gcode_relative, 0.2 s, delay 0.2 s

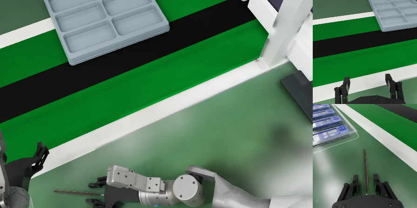R 377 116 16, 49 80 -36, 85 -53 0, 31. L 474 205 195, 82 -17 -55, -18 -98 4, 72. Camera 129 63 873, 41 -21 -88, -46 -89 0

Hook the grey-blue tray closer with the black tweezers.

T1 G91 G1 X0.8 Y0.5 Z-3.8 A0.0 B0.0 C0.0 S29.7
